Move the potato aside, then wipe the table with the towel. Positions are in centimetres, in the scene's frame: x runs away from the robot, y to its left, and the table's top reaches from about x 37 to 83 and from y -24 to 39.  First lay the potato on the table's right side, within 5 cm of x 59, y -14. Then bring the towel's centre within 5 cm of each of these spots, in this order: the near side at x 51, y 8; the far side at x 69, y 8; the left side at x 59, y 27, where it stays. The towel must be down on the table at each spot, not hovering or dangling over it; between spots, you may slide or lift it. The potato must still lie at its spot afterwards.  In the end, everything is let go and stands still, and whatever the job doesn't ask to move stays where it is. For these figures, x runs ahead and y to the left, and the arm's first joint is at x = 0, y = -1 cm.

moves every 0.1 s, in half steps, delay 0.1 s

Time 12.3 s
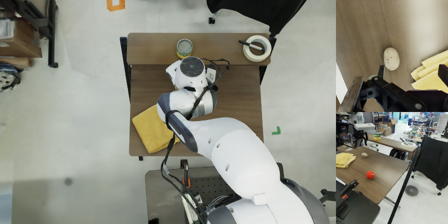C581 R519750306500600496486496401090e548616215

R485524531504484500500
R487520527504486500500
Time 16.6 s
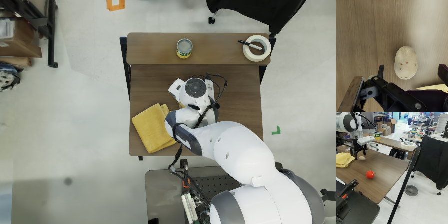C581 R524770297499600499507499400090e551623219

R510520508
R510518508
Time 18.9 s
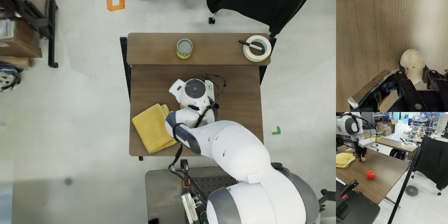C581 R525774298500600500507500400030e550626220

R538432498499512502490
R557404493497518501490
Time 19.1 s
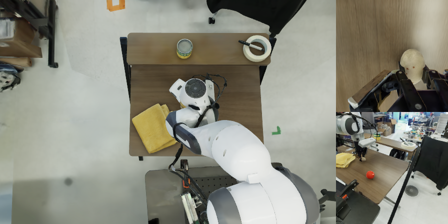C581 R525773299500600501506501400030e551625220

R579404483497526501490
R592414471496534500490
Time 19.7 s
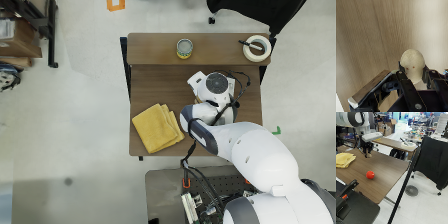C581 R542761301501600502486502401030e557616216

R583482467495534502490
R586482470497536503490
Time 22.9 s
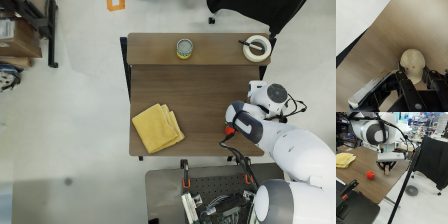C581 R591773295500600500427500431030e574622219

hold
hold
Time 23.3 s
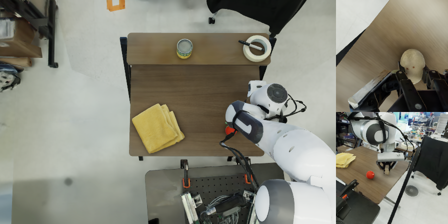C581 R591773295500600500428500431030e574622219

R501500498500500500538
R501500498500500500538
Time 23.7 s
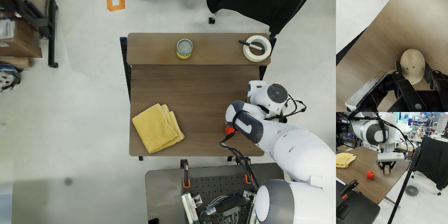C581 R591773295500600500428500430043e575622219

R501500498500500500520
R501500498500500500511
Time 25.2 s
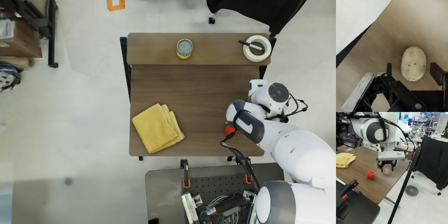C581 R591770296500600501428500430068e574620217

R420366467
R399398456496512498500
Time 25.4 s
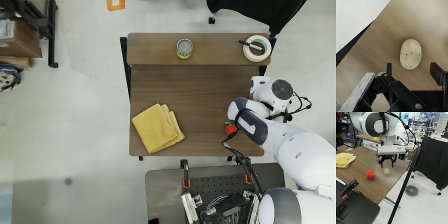C581 R589761297499600501429500430068e573615214

R391432451494526498500
R398460449494532498500
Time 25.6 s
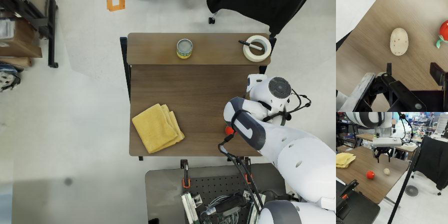C581 R581754296498600502428500431068e570609211

R407480453495536496496
R415488459497538497500
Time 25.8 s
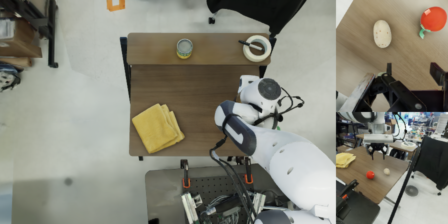C581 R572752293498600500424499435068e566606209

R418490464500538496500
R416492468502540496500
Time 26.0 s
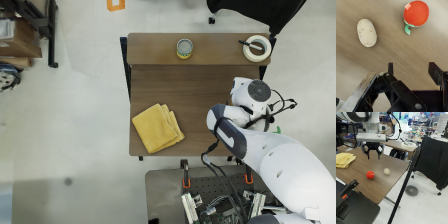C581 R565753291498600499419498442064e562605208

R415490469502540496500
R415490471502540496500
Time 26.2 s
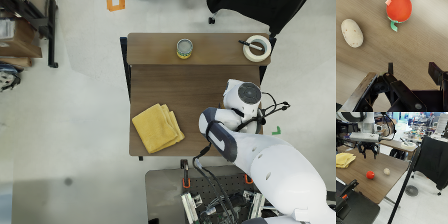C581 R558753289498600499414497449064e559605208

R414490473502540494495
R414490473502540494495
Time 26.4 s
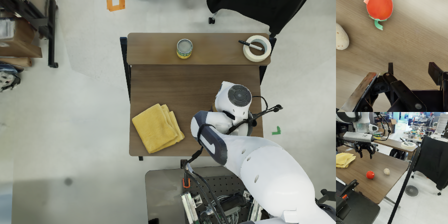C581 R551754287498600498410497456063e555604207

R416490474502540494500
R415490476503540497500
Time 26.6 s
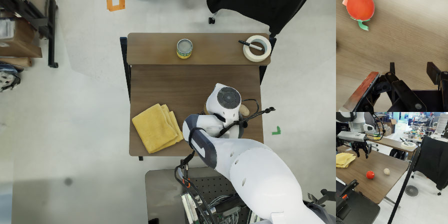C581 R544754285498600498407498464059e551604207

R415492476503542497500
R417492476503542497500
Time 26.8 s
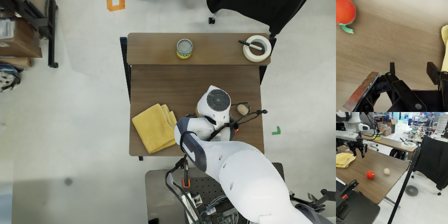C581 R536755283498600498404498472059e547604206

R417494476503540497500
R414496478504540495500
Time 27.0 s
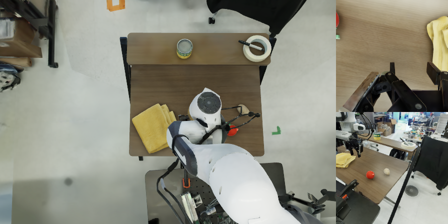C581 R529755281498600498402498481059e543604205

R415498480504540495500
R415500480502540494494
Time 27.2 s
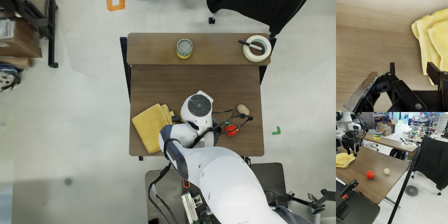C581 R522755279498600499401498489059e540604203

R414504482502540496494
R415506485502540496495
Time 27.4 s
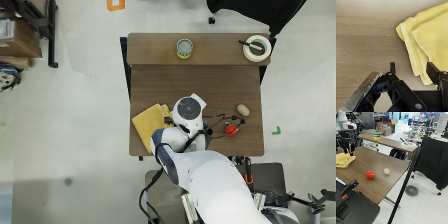C581 R515755277498600499400498498055e536604202

R420508491502538496500
R431508495502534494500
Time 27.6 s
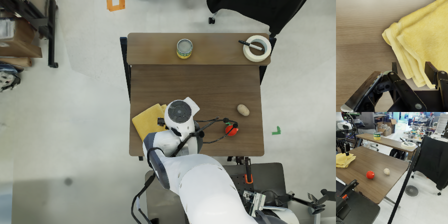C581 R508755275498600499400498506052e532605201

R442506500502530494500
R454506502502526496500
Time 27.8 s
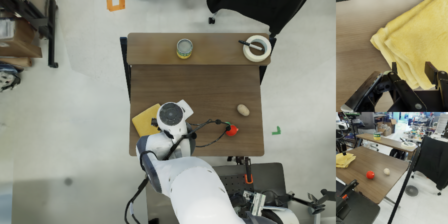C581 R503756274498600499401498513052e529605200

R462504504502522496500
R476502505502518496500
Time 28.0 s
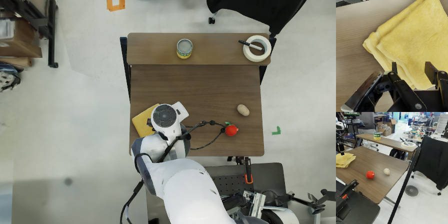C581 R499756273498600500402498518052e527606199

R481500505502516496500
R482500506500514496500
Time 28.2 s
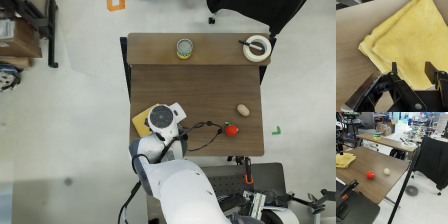C581 R497756273498600500402498521052e526607199

R482500506500514496500
R481500503500514496500
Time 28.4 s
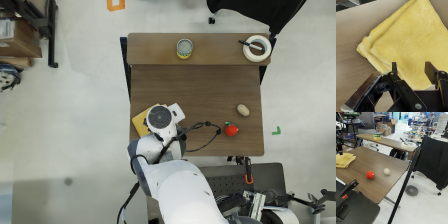C581 R495757273498600500403498523052e525607198

R480502502500514496500
R480502501500512496500
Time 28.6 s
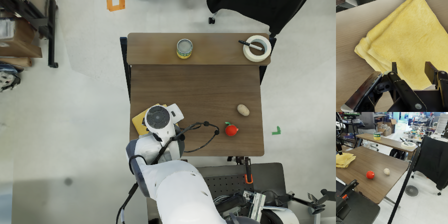C581 R494757273498600500403498525052e524607198

R486500503500510496500
R492500503500508496500
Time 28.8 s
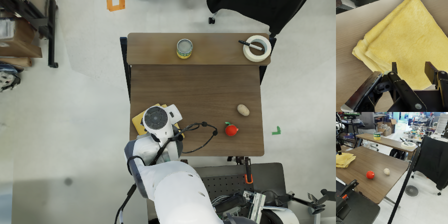C581 R493757272498600500403498526052e524608198

R498498506500508496500
R500498506499508497500
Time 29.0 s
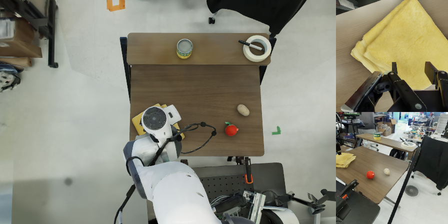C581 R492757272498600500404498527052e523608198

R500498506499508497500
R500498504499506497500
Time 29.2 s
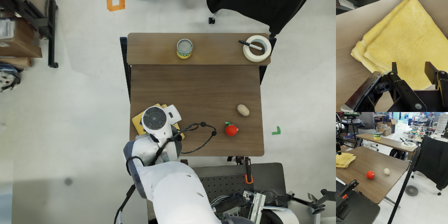C581 R492757272498600500404498527052e523608198

R498498504500504496500
hold
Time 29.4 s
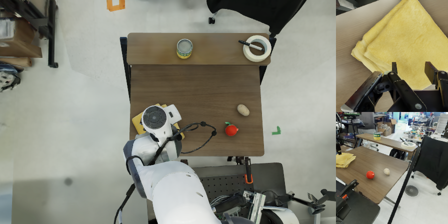C581 R492757273499600500404499529052e523608198

hold
hold
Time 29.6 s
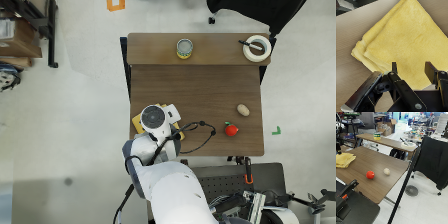C581 R492757273499600500404499529052e522608197

hold
R506500500
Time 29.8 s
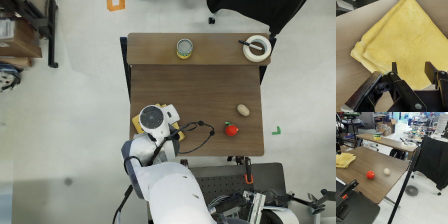C581 R491757273500600500405500530052e522608197

R504500502
hold
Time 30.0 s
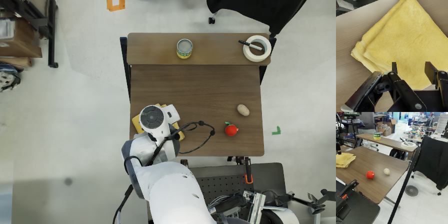C581 R492757273500600500405500530052e522608197

hold
hold
R500514500
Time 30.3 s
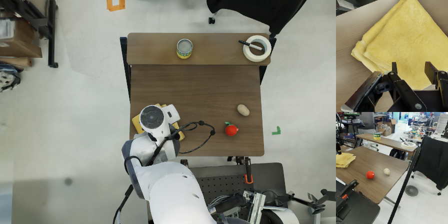C581 R492757273500600500404500530052e522608197

R499526502
R499532502
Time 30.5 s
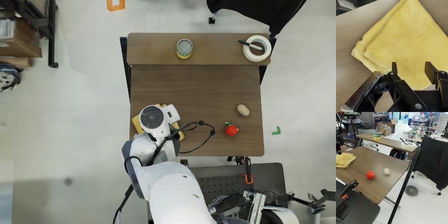C581 R492757273500600500404500529052e522609197

R496536505
R495534507501502503500
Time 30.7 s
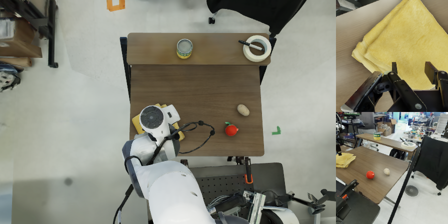C581 R493759272501600499404501529052e521610198

R492530508
R490526509502502505500
